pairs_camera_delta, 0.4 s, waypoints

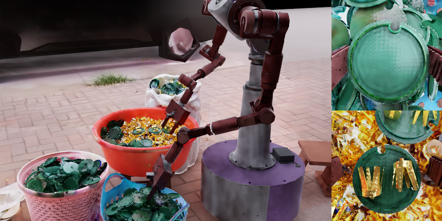R 11 106 2246, -50 85 15, -46 -41 79, 91. L -75 363 1696, -50 83 25, -10 -34 93, 76. Camera 1284, 0 -94 -34

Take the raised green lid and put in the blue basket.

R: position x=-1 y=+2 z=+2 rotation rx=+0.4 ry=+0.1 rz=-0.4 grip=+1 | L: position x=-1 y=+2 z=+2 rotation rx=+0.0 ry=-0.2 rz=-0.3 grip=-13
